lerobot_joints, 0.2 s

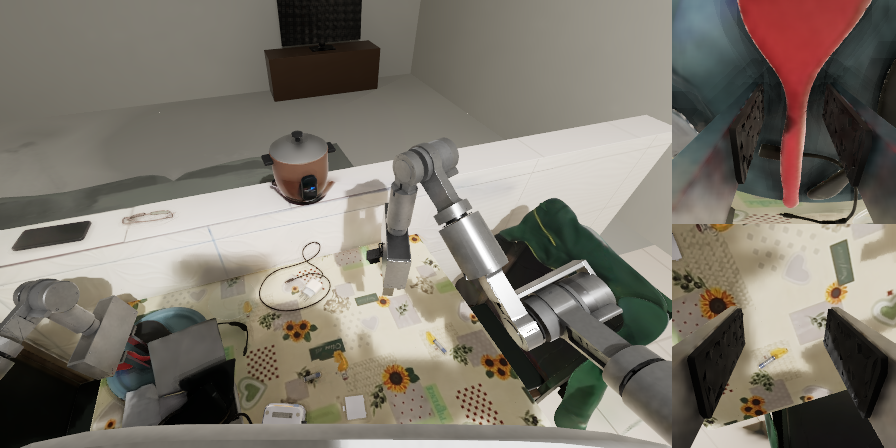R joints 158 -99 -117 -59 26 122 -53, 518 -111 237, 1 1 -100, 100 -8 1, 45. L joints -96 -62 101 -95 -45 90 -110, 433 513 25, 4 -29 -96, 99 12 0, 35. Torso joints 343. Base. Camera 60 2 850, 73 1 -68, 0 -100 -1
{"right_j1.pos": 158.4, "right_j2.pos": -98.8, "right_j3.pos": -116.5, "right_j4.pos": -58.6, "right_j5.pos": 25.9, "right_j6.pos": 122.2, "right_j7.pos": -52.6, "right_grip.pos": 48, "left_j1.pos": -96.5, "left_j2.pos": -61.7, "left_j3.pos": 101.1, "left_j4.pos": -95.0, "left_j5.pos": -44.9, "left_j6.pos": 89.8, "left_j7.pos": -109.9, "left_grip.pos": 37, "t1.pos": 343.0, "forward.pos": 0.0, "left.pos": 0.0, "turn_left.pos": 0.0}

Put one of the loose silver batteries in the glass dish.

{"right_j1.pos": 158.4, "right_j2.pos": -98.8, "right_j3.pos": -116.5, "right_j4.pos": -58.6, "right_j5.pos": 25.9, "right_j6.pos": 122.2, "right_j7.pos": -52.6, "right_grip.pos": 48, "left_j1.pos": -96.5, "left_j2.pos": -61.7, "left_j3.pos": 101.1, "left_j4.pos": -95.0, "left_j5.pos": -44.9, "left_j6.pos": 89.8, "left_j7.pos": -109.9, "left_grip.pos": 36, "t1.pos": 343.0, "forward.pos": 0.0, "left.pos": 0.0, "turn_left.pos": 0.0}
